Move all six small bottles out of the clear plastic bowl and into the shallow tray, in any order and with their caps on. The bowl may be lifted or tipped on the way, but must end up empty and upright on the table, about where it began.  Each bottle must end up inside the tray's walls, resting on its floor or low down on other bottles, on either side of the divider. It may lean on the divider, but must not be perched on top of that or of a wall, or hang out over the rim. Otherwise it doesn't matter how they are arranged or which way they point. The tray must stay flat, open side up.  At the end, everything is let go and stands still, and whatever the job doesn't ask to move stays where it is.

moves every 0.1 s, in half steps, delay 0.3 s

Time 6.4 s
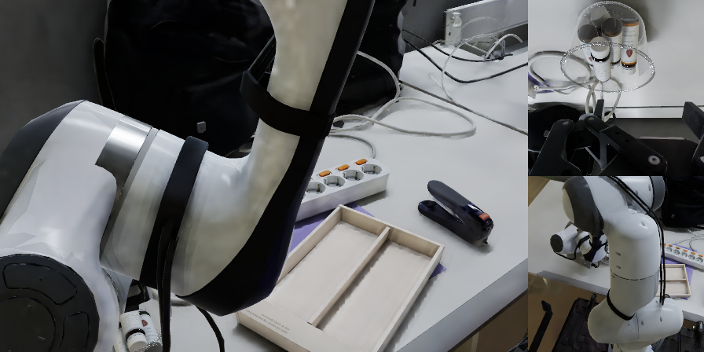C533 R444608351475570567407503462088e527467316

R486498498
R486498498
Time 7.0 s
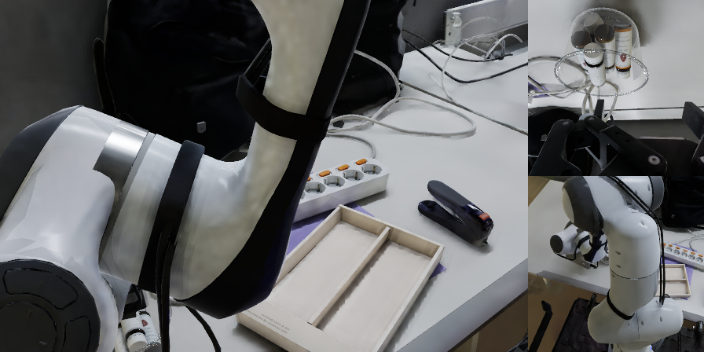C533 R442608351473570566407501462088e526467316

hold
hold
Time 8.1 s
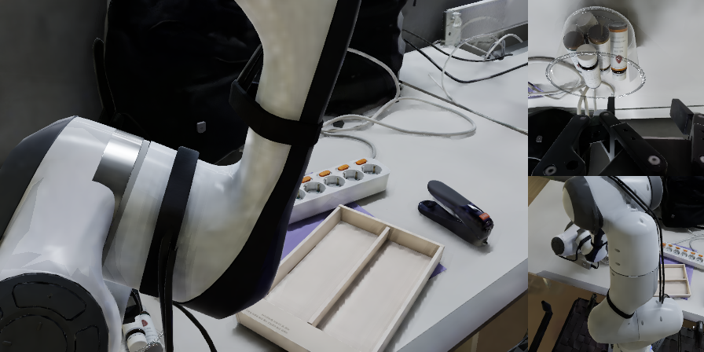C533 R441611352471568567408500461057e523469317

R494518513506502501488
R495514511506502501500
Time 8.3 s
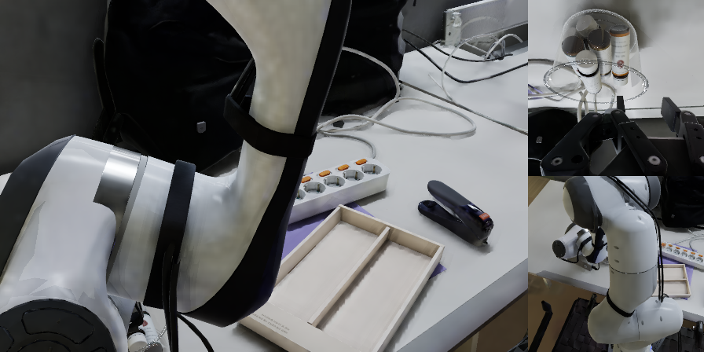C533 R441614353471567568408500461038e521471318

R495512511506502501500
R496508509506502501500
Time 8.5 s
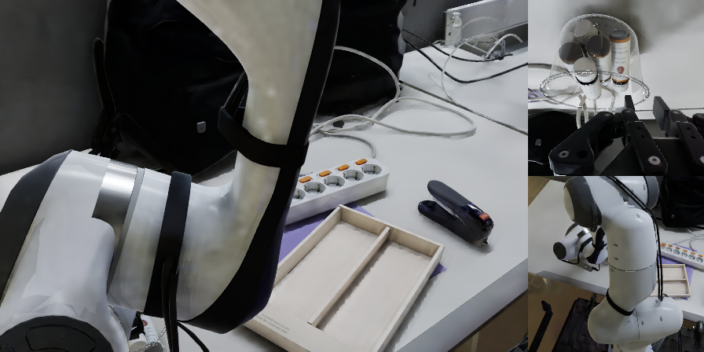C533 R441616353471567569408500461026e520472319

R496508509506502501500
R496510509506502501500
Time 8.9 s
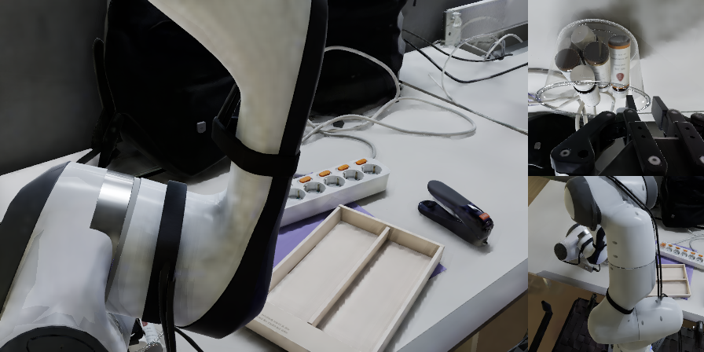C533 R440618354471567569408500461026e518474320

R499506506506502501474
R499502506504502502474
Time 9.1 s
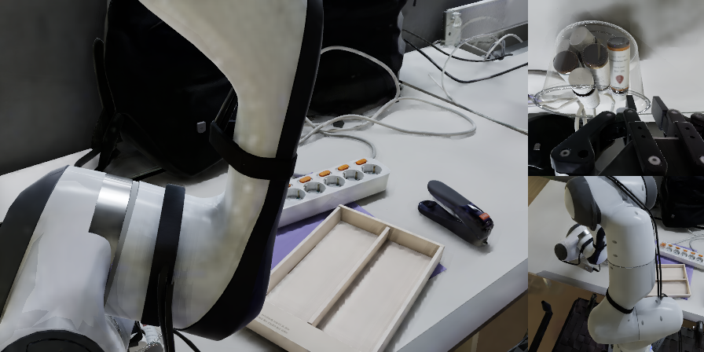C533 R440619354471566569408500461026e517475321

R499498506504502502477
R499494506504502502486
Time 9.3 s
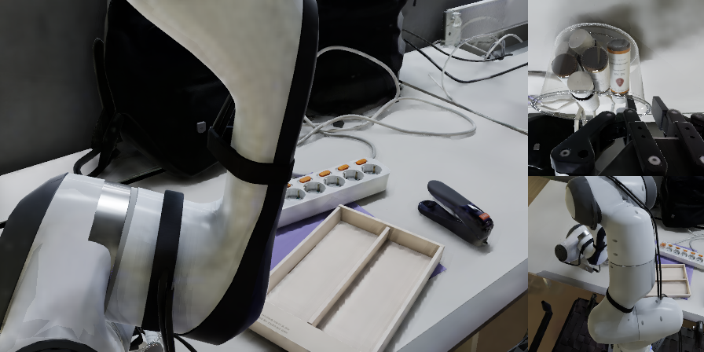C533 R440620354471566569408500461023e517476321

R500494504504502500493
R502494505504502500493
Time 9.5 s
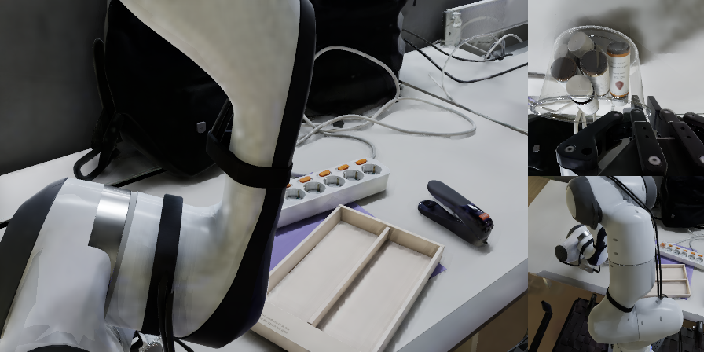C533 R440620355471566569408500461007e516476322

R501496503503500499494
R503496503
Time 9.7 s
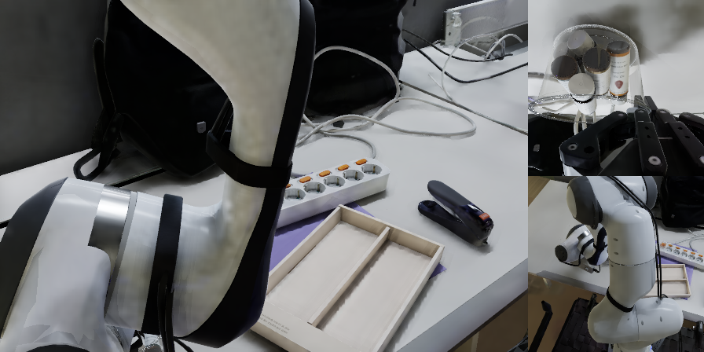C533 R440620355471565570408500462006e516476322

R501496503
R501498503
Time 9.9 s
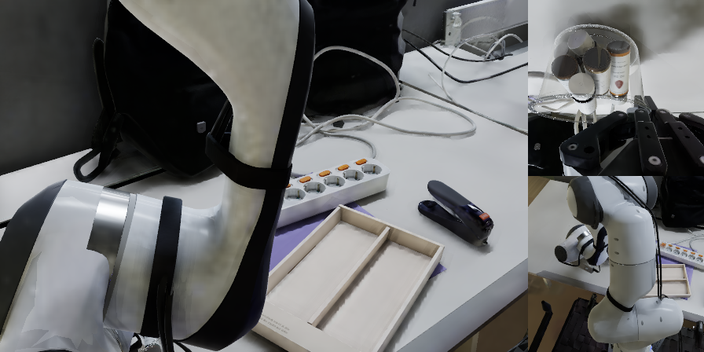C533 R440620355471565570408500462006e516476322

hold
hold
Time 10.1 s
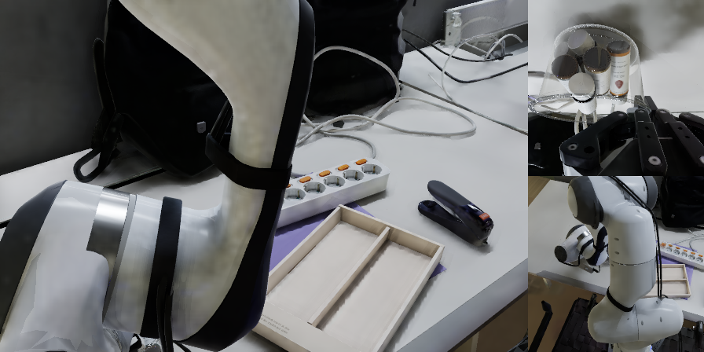C533 R440620355471565570407500462006e516476323

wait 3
R503474503501504498494
R502452505499508497494
R515424520495520491494
R525400528492530488494
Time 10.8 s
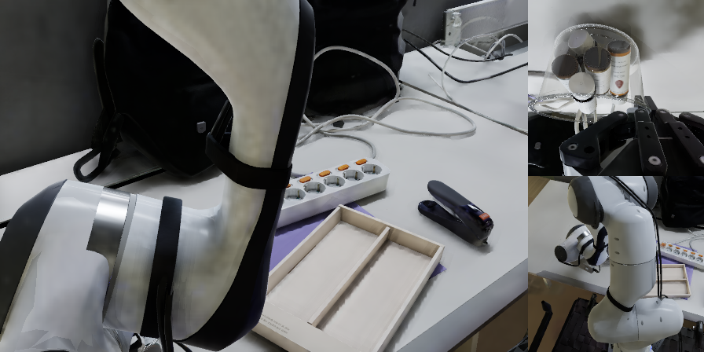C533 R440620355471565571408500462006e517476323

R541402540489536484494
R553414548489540486494
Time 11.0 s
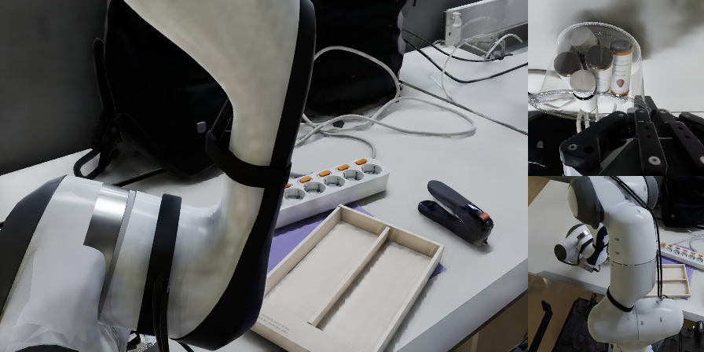C533 R441618356476566571406502466006e518475322

R547440536490530489494
R557462540488528493494
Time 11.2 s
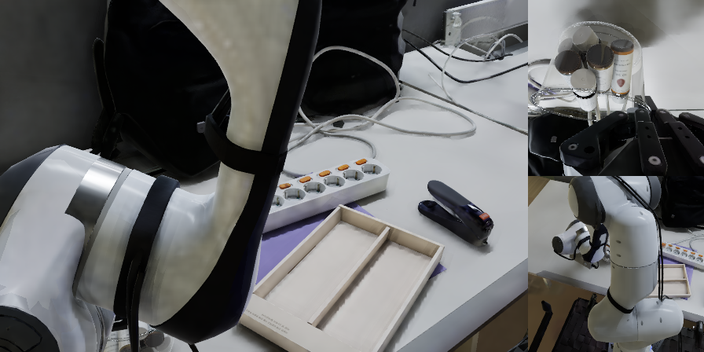C533 R443611360486568572403506475006e521472321

R565474542487530494494
R567480541486530496494
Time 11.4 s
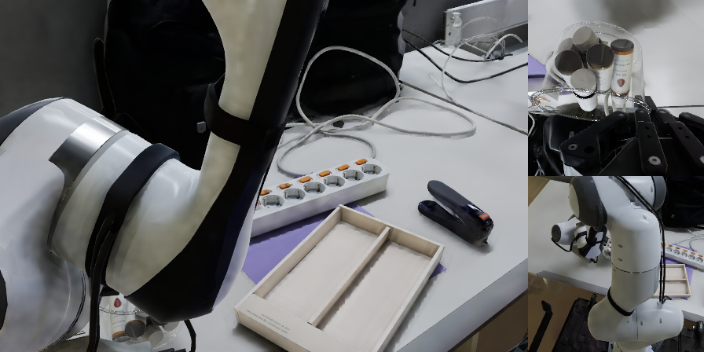C533 R447606364495570571402509485006e525469321

R573480543486530498494
R578480545484530502494
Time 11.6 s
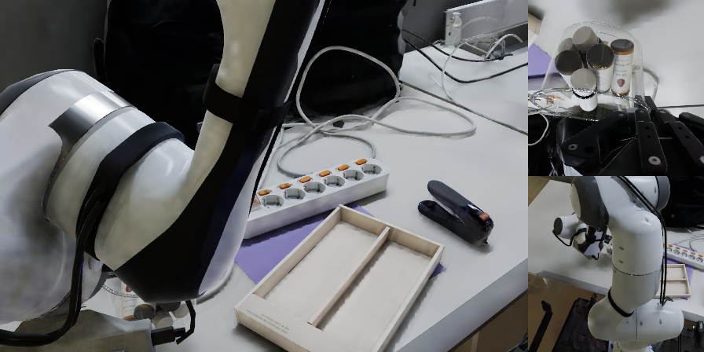C533 R451605367502572569401510492006e527468321

R579478544483530503494
R581478544482530505494
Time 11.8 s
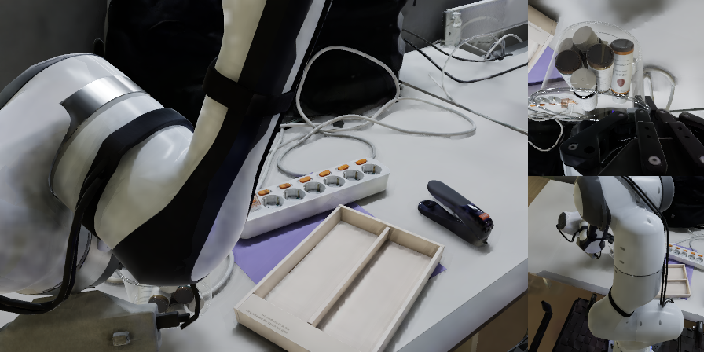C533 R456605371508574566401512500006e528468323

R581478544482530507494
R581478544481528509494
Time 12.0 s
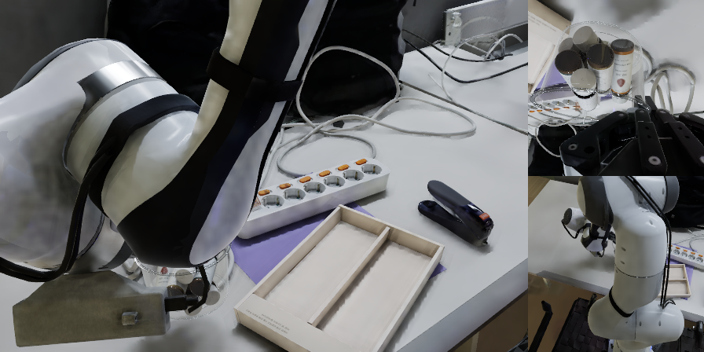C533 R462605375514577563401512507006e530467324

R582480543480528511494
R582480543480528511494
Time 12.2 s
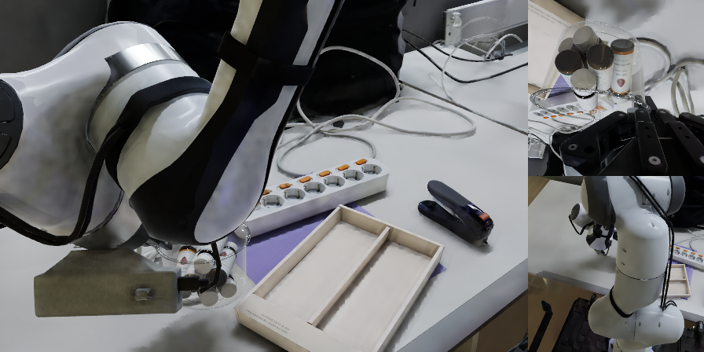C533 R468605380519579558402513515006e533466325

R579480539480528511494
R577482538479530513494
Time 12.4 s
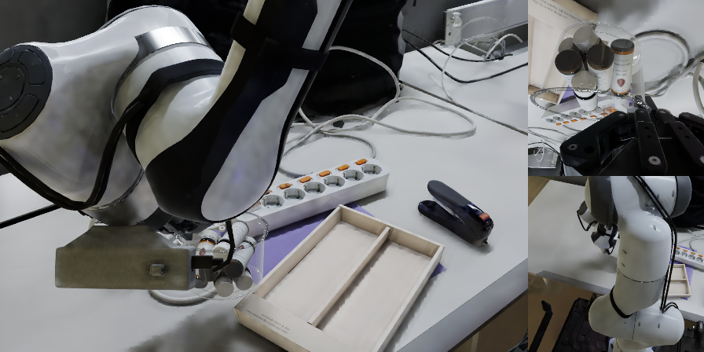C533 R474605384522582553403512522006e536464325

R574484539480530515494
R565486535483528514494
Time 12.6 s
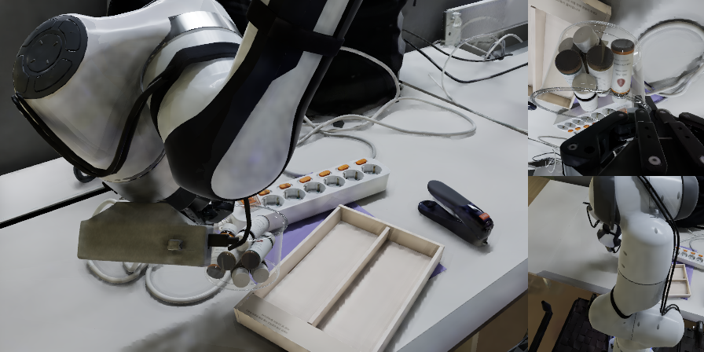C533 R481605388525585546405513529006e539463326

R567488536482530516494
R566488534479532517494
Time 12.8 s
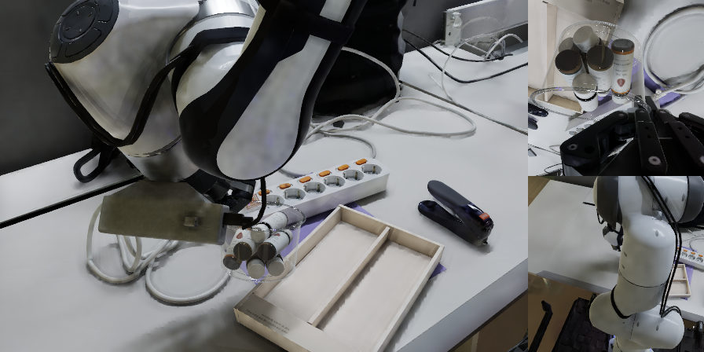C533 R487605391527588539407513536006e541463327

R553488528484526517494
R547488527485526520494
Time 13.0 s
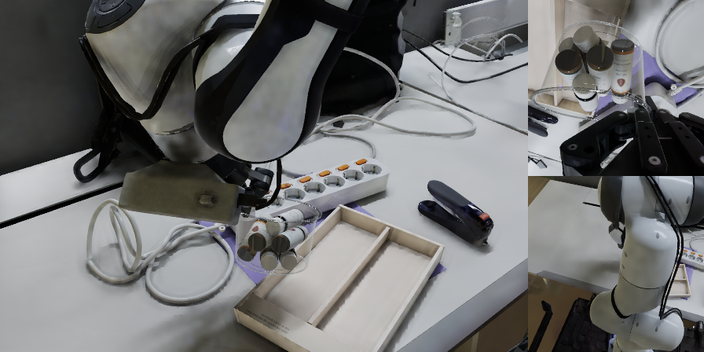C533 R492605395528590533410513542006e544462328

R540488522485524520494
R536488518485524520494
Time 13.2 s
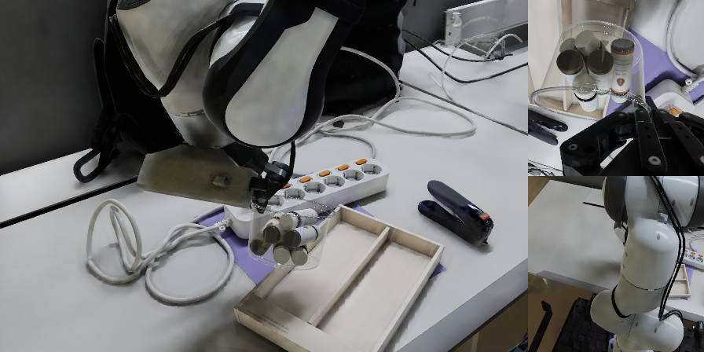C533 R498606398528593525414513549006e545462330

R525484513491518516494
R519484513494518515494
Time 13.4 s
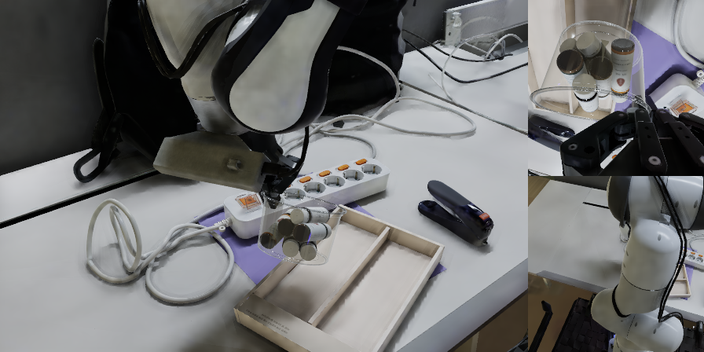C533 R501606400526595519416512553006e547462331

R516484509494518515494
R511484509493518516494
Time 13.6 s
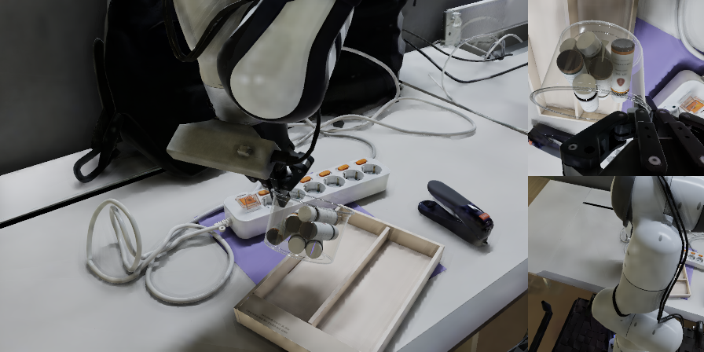C533 R505606401524596514419512557006e549462332

R512484512494516515494
R512484512495516515494
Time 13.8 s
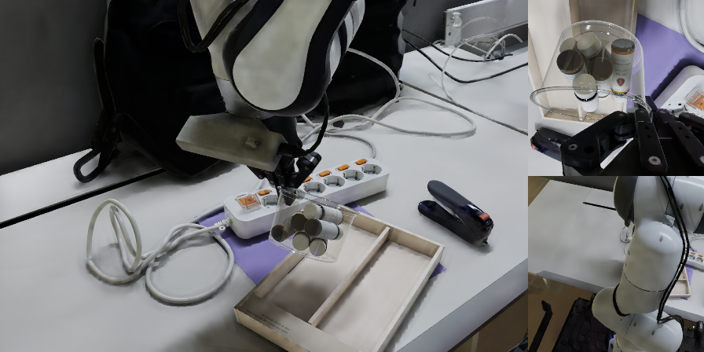C533 R506607402523597510421512560006e550462332

R504484511497510512494
R504484511496514514494
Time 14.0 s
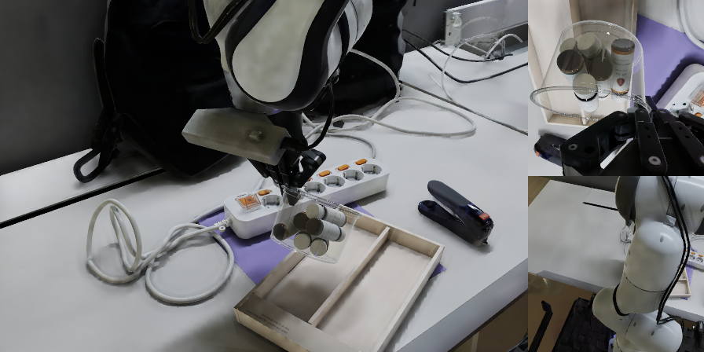C533 R508607402520598507423512563006e550462333

R503486508494518515494
R500484509495516515494
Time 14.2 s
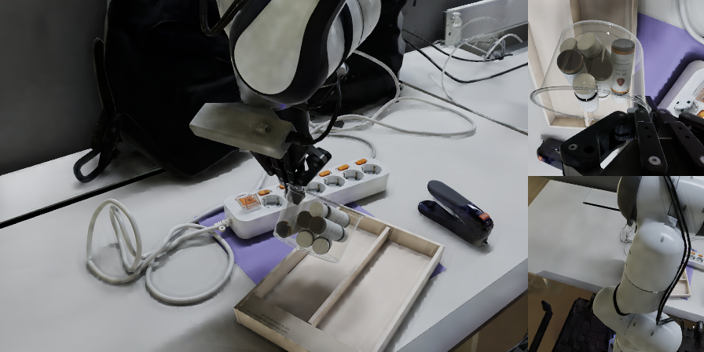C533 R509607403518598504425511565006e551462333

R498484510499512513494
R492484508500506509494
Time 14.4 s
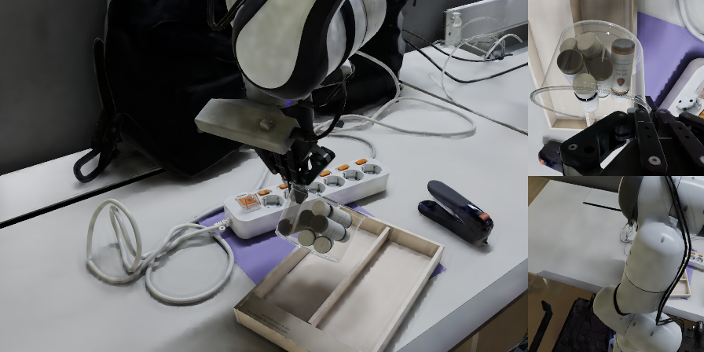C533 R510607403516599501427511567006e552462333

R489484506504504506494
R488484503504504506494
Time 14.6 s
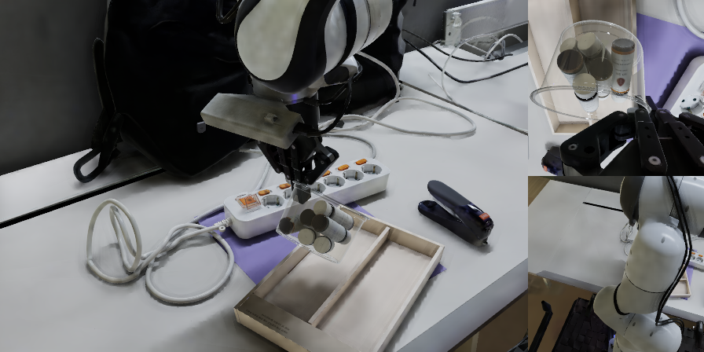C533 R511607403514599499429511569006e552462334

R488484503504504506494
R492484503503504503494
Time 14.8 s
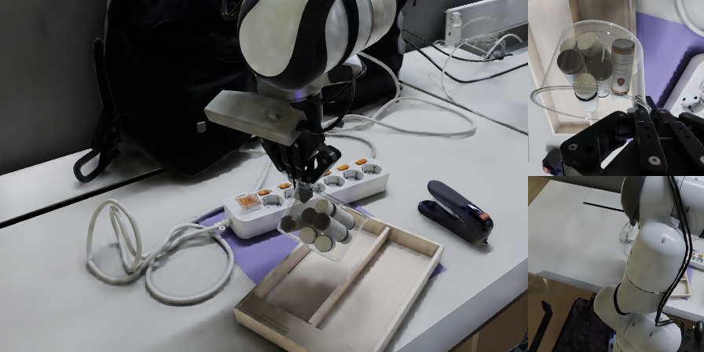C533 R511607403514599499429511569006e553462334

R497488501
R502492501
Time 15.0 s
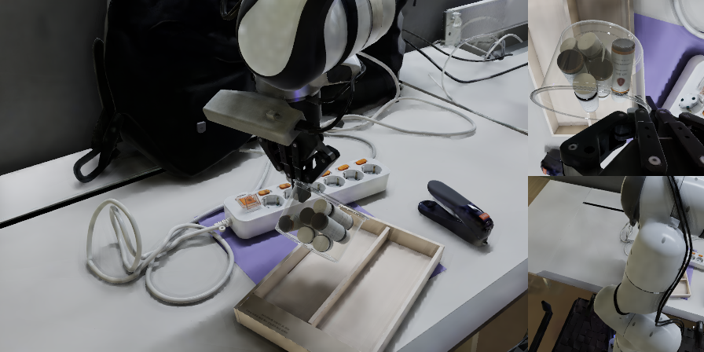C533 R510607404512599499429509570006e553462333

R503498499
R504500495
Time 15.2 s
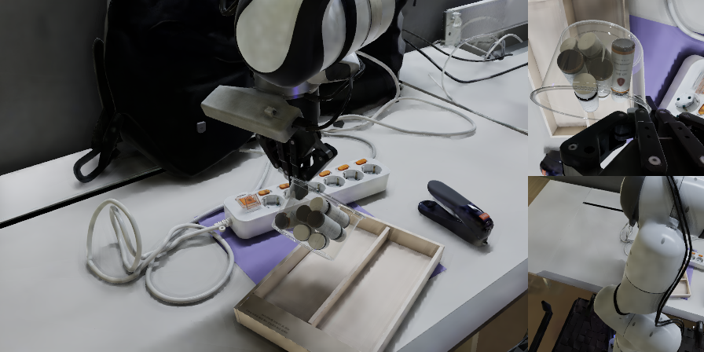C533 R509605404511599500430508571006e553462333

R504502495
R503502497
